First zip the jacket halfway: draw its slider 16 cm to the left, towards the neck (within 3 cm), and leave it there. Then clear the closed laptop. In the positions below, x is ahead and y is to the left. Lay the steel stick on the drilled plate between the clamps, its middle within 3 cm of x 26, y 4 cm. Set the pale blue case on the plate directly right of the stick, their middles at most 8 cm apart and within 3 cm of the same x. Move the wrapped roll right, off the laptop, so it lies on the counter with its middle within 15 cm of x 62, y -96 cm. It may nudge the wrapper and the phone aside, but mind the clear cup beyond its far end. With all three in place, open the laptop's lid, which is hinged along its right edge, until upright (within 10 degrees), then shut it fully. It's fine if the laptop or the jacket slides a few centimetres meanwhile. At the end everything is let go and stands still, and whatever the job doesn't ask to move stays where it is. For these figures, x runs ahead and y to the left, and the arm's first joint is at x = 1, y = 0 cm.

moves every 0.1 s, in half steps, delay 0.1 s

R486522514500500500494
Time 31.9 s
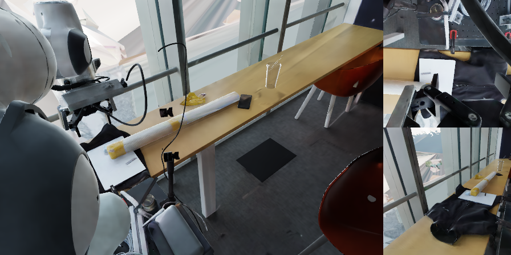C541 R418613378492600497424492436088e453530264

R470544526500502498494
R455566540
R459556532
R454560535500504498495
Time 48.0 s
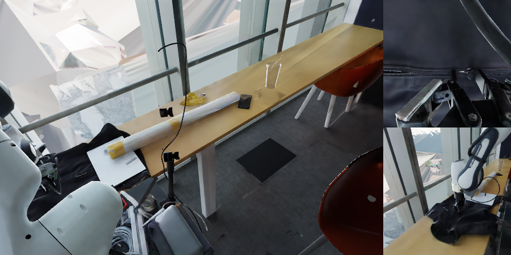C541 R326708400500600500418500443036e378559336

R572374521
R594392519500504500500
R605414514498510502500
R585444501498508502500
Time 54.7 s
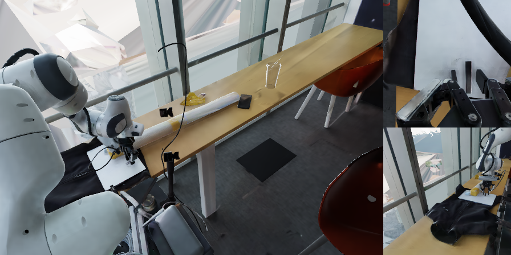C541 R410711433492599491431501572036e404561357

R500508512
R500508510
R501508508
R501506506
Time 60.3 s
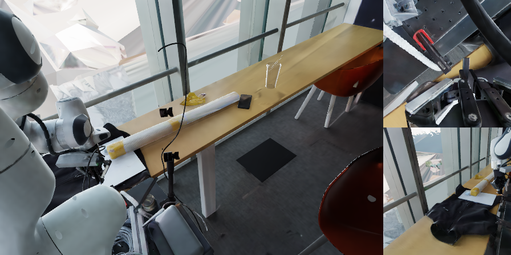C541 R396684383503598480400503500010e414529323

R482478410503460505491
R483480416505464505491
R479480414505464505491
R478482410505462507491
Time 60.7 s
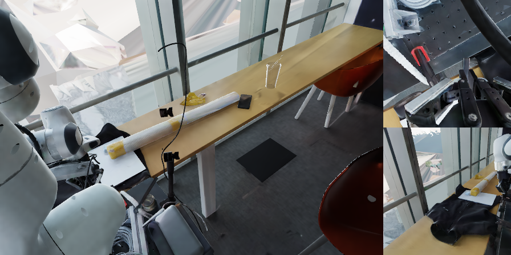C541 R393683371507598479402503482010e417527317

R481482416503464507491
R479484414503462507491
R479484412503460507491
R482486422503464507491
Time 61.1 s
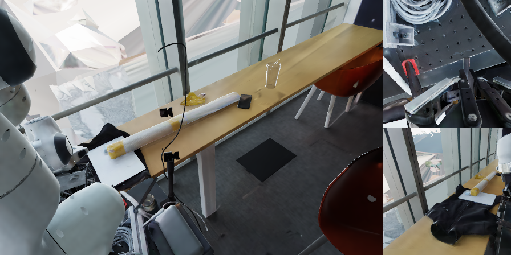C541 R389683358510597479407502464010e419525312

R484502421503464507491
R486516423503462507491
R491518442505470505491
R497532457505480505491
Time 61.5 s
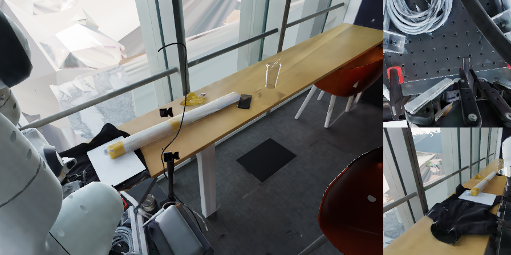C541 R386685346513597480414501448010e420524309

R502540474505490505491
R505548483503494505491
R506546487
R504542490
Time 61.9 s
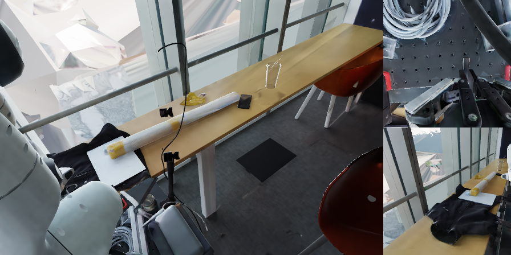C541 R387690341512598482417500444010e415525310

R501534494
R500526498
R498520502
R497518504
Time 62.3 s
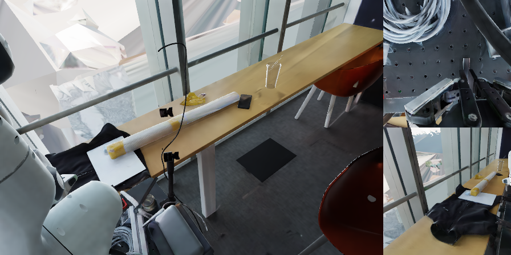C541 R388696339513597481418500443010e409528314

R497516506
R497516508
R498510510
R498506512
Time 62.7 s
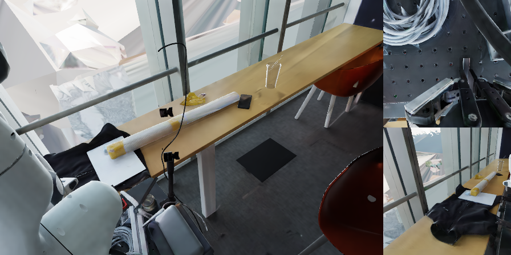C541 R388698337513597482418500443010e405529315

R498502514
R498502514
R500502514
R500502514
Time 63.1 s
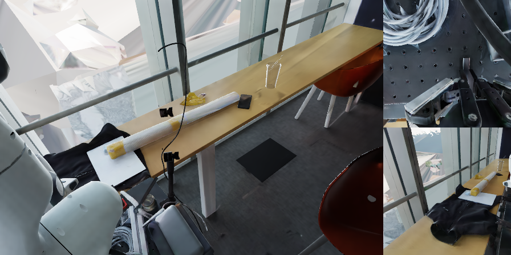C541 R387699338512598482418500443010e405530316

R500502512
R501500508
R501500504
hold
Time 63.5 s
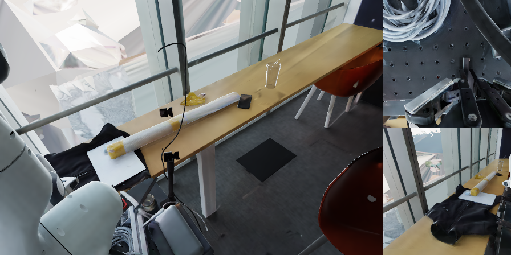C541 R387699339512598483418500443010e405530316

hold
R500500500500502500522
R500500500500502500522
R500500500500500500522
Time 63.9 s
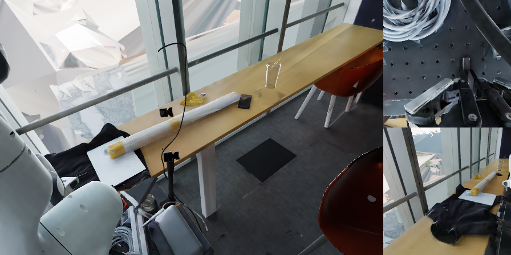C541 R387699339512598483418500443014e404530316

R500498500500500500513
hold
R498496498
R498496498
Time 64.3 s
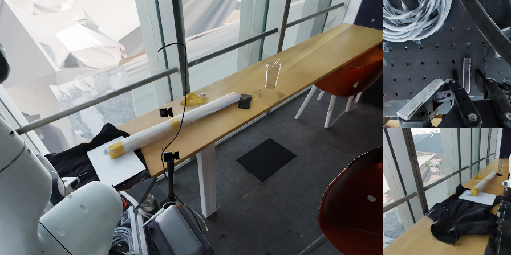C541 R388699339512598483418500443032e404530317

R498496498
R498496498
R498496498
R498496498
R498496498
R498496498
R498496498
R498496498
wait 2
R503500496
R505500497
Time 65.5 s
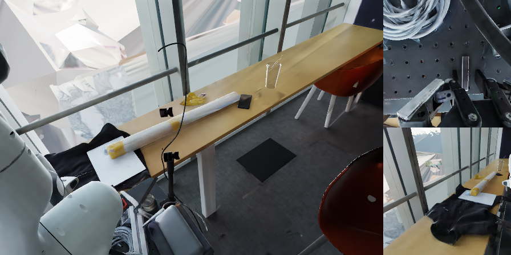C541 R387699339511598483418500443032e404530316

R505500497
R505500497
hold
hold
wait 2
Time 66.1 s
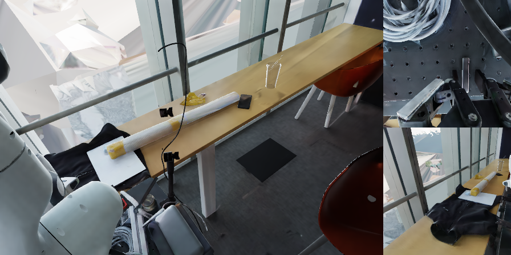C541 R387699339512598483418500443032e405530316

hold
R494454511
R487410518
R479388545
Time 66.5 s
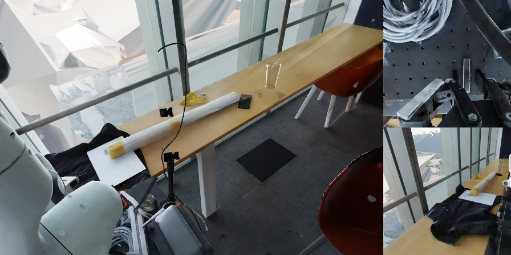C541 R388697340513598483418501443032e407529315

R472384564501504504500
R475416583501506506506
R481452596501506504506
R488482605502506500505
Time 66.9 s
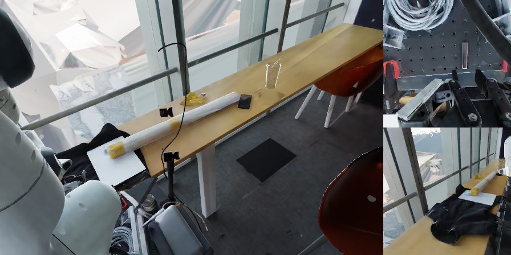C541 R385682348511598483417500444036e422524307

R495502584
R496512588
R495518594498498498500
R493518608
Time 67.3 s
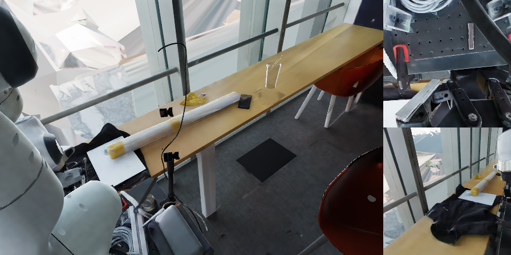C541 R383679359510598484415500448038e422524309

R494518592
R491520596496500497509
R489520597496500497509
R485520607498502500507
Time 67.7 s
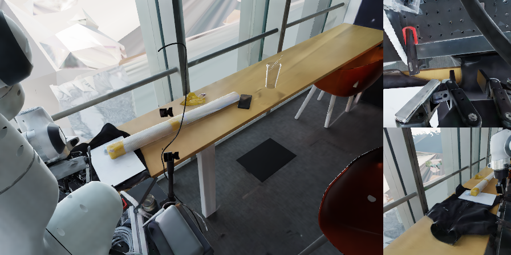C541 R383679371510598484414501449044e417526314

R488522589
R490524594
R489524595496500499500
R485524607
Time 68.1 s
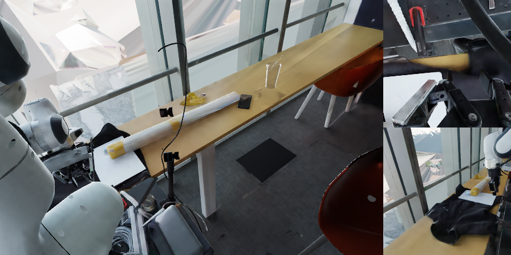C541 R382679382510598485413501451047e411529319

R486524589
R486526593498498502508
R485528595498500502508
R484528605496500501507
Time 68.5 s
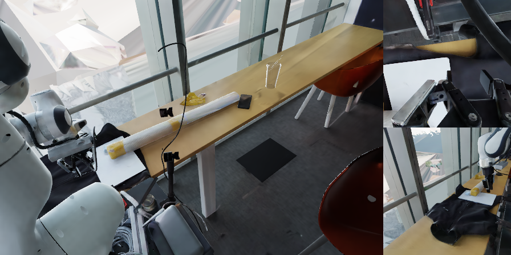C541 R382679395510598485412502453052e407532325

R485528587
R482530590495498503500
R479534594495498503500
R478534604497500504500
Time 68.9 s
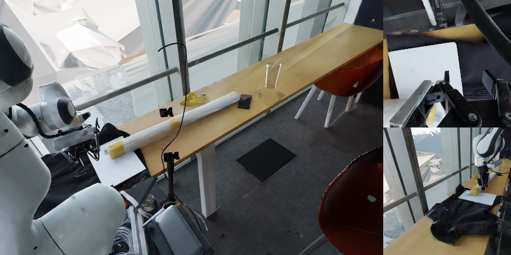C541 R381679407510598485411502455056e403536330

R479534586
R478536588495498503508
R476536591495498505508
R474536601495498505506
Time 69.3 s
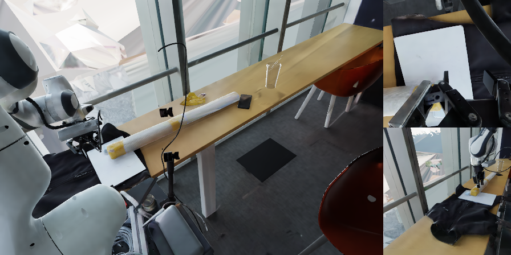C541 R381678419510598486410503457061e400541336

R477538585495498505500
R476540587495498505505
R474542591495498505505
R470542601495498507505
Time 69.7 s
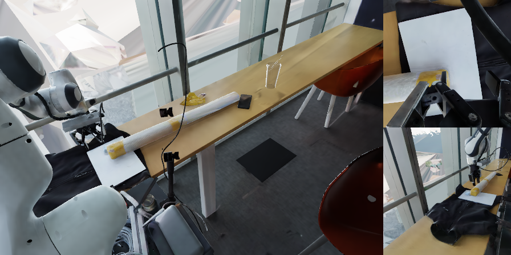C541 R380678430510598486409504459066e398547342

R473542585495498507500
R472546587495498507500
R473548593495498507500
R470548603497498508500
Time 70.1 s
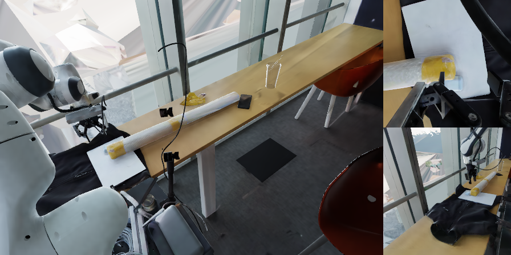C541 R379678442510598486408504461069e397555349

R473548583497498508500
R474568579495498507507
R473582571495500507507
R474584561495500509505
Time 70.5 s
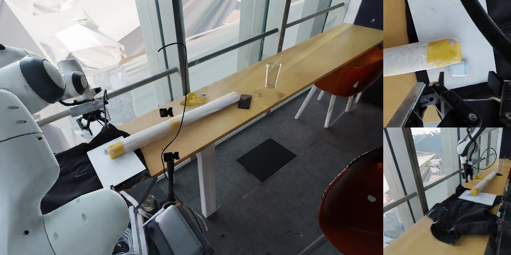C541 R378679453510598486408504462074e397564355

R477592543496500510500
R480592525496498510500
R480588513495498507500
R479580507496498510500
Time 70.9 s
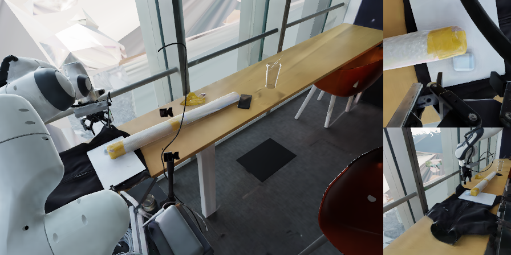C541 R378686459510598485408504462076e397573360

R479574507496498510500
R481568505496498510500
R483566507498500510500
R483564505498500510500
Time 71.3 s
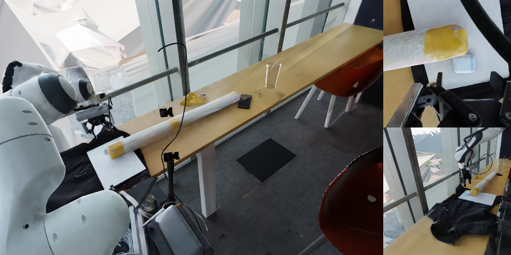C541 R378691459511598484408504462076e396576362

R483566505498500510500
R483564505500500510500
R481558507500500510500
R481552507500500510500
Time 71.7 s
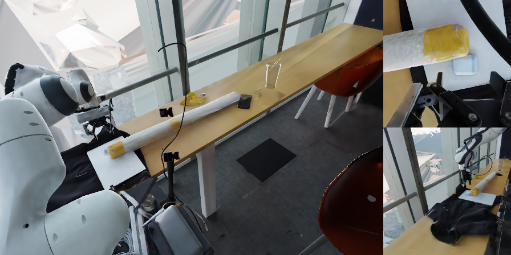C541 R378693459511598484408504462076e396578362

R481548505498500510500
R481546505498500510500
R481546505498500510500
R487542506498498510500
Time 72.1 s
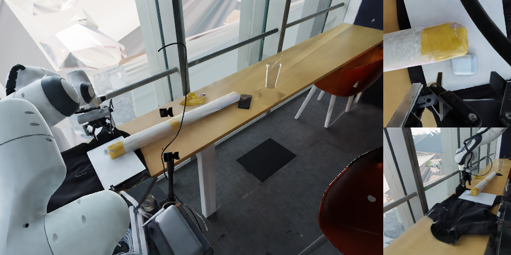C541 R377695459510598484408503462076e396579363

R493532507501498506500
R497516506
hold
R496492499
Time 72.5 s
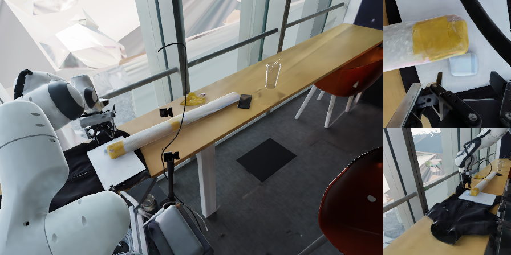C541 R376701460507598484407500463076e397583364

R498490498
R501492496
R501494492
R503496492
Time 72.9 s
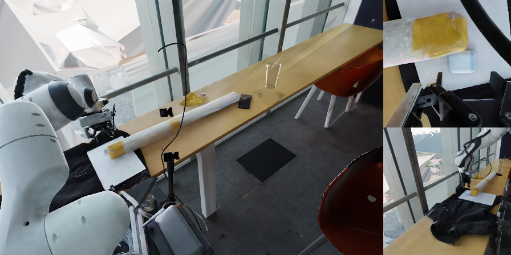C541 R375700460506599485408500461076e397583364

R503496492
R503496492
R503496492
R503496492
R503496492
R501498492
R501500494
hold
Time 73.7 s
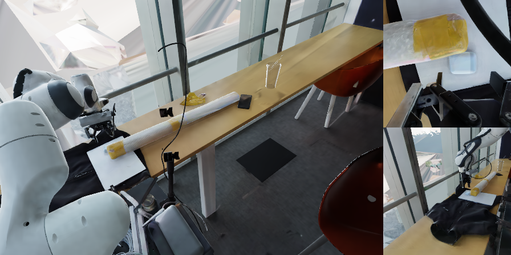C541 R376699460506599484408500462076e397582364

hold
hold
hold
hold
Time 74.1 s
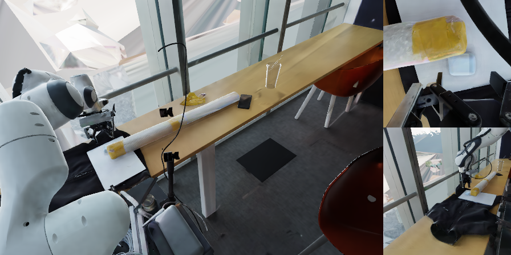C541 R376700459507598484408500462076e397582364

hold
R502518498500498500500
R503532496
R503544494500496500500
R500540498
R498542502
R497540504
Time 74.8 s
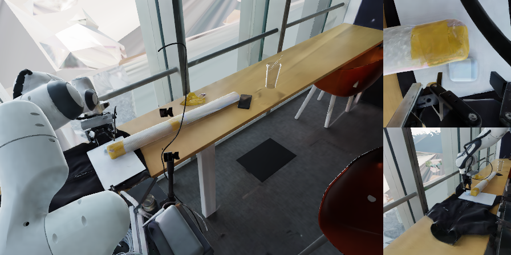C541 R377703457507598483408500460076e397583364

R497536506
R497536506502496500500
R495534505
R495534505
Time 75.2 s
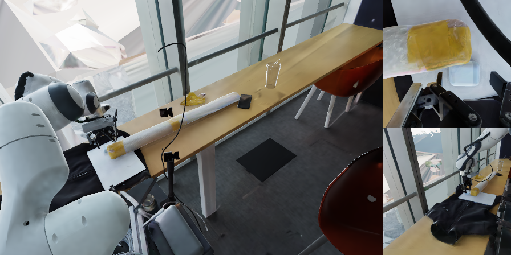C541 R377706456508598483409500459076e397584364

R495534507
R497528508
R496524510
R496518512
